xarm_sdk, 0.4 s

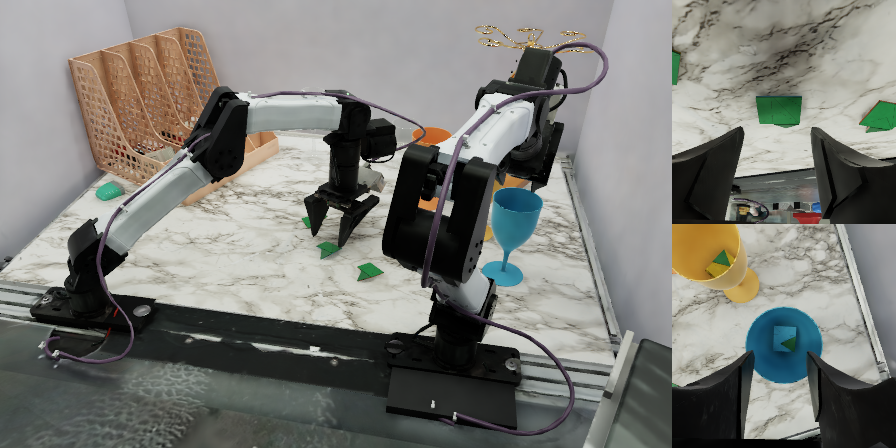R 240 -387 212, 71 -23 -66, -30 -95 1, 46. L 267 -57 36, -10 3 -99, -41 -91 2, 61. Camera -641 -243 687, 81 16 -56, 19 -98 0
right.set_servo_cartesian([239.6, -387.4, 211.6, 179.4, -48.6, -17.3])
right.set_gripper_position(444)
left.set_servo_cartesian([267.3, -57.2, 36.0, 179.0, 5.8, -24.5])
left.set_gripper_position(589)

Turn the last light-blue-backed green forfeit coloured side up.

right.set_servo_cartesian([240.8, -388.2, 214.2, 179.6, -49.2, -17.4])
right.set_gripper_position(442)
left.set_servo_cartesian([265.6, -56.8, 15.6, 179.7, 7.7, -24.9])
left.set_gripper_position(493)
